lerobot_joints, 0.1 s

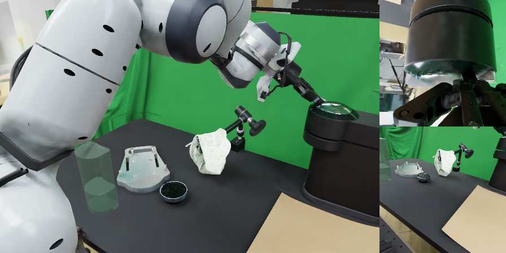R joints -13 36 15 -82 -70 123 99, 794 -170 316, 34 -71 -62, 90 44 -1, 0. Camera -87 -360 635, 71 55 -44, 62 -79 0
{"j1.pos": -13.3, "j2.pos": 36.3, "j3.pos": 15.1, "j4.pos": -82.0, "j5.pos": -70.2, "j6.pos": 123.4, "j7.pos": 98.6, "grip.pos": 1}

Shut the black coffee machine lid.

{"j1.pos": -12.9, "j2.pos": 36.2, "j3.pos": 14.7, "j4.pos": -84.4, "j5.pos": -71.7, "j6.pos": 125.4, "j7.pos": 101.5, "grip.pos": 0}
